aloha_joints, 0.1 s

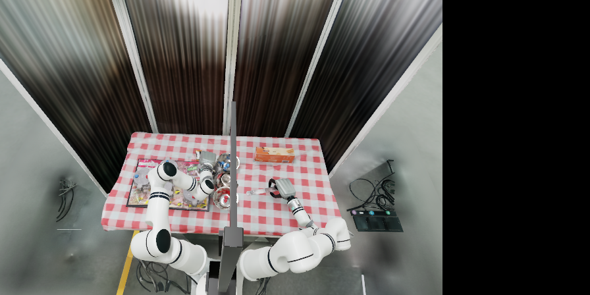R joints 25 -94 11 -60 -97 62 13, 414 -227 75, 7 74 -67, 89 26 37, 24, tips -22 99 111, -39 119 135, -35 88 77, -47 85 61, -66 89 51. L joints -84 -92 -15 -85 -17 67 62, 495 94 119, -1 -20 -98, 100 -4 0, 92, tips 8 77 134, 22 155 141, 29 86 94, 42 85 73, 60 88 60. Camera -195 20 1352, 56 2 -83, 7 -100 2
[-1.462, -1.609, -0.264, -1.482, -0.294, 1.170, 1.078, 0.89, 0.008, 0.077, 0.134, 0.022, 0.155, 0.141, 0.029, 0.086, 0.094, 0.042, 0.085, 0.073, 0.060, 0.088, 0.060, 0.429, -1.647, 0.185, -1.050, -1.686, 1.088, 0.229, 0.23, -0.022, 0.099, 0.111, -0.039, 0.119, 0.135, -0.035, 0.088, 0.077, -0.047, 0.085, 0.061, -0.066, 0.089, 0.051]

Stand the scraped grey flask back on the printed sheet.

[-1.473, -1.639, -0.300, -1.418, -0.405, 1.255, 1.082, 0.66, 0.008, 0.077, 0.134, 0.022, 0.155, 0.141, 0.029, 0.086, 0.094, 0.042, 0.085, 0.073, 0.060, 0.088, 0.060, 0.429, -1.647, 0.185, -1.050, -1.686, 1.088, 0.229, 0.00, -0.022, 0.099, 0.111, -0.039, 0.119, 0.135, -0.035, 0.088, 0.077, -0.047, 0.085, 0.061, -0.066, 0.089, 0.051]
